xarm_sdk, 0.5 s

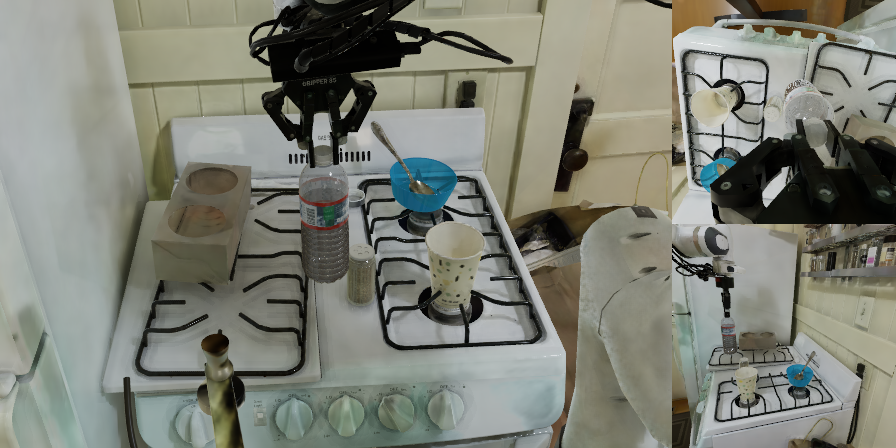R 371 220 319, -1 -4 -100, 7 100 -4, 24. Camera -389 393 759, 80 -20 -57, -24 -97 0
arm.set_servo_cartesian([370.7, 220.4, 318.6, -177.4, -0.4, 175.8])
arm.set_gripper_position(235)

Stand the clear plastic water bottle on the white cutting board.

arm.set_servo_cartesian([329.3, 187.2, 225.2, -179.8, 0.2, 169.9])
arm.set_gripper_position(3)
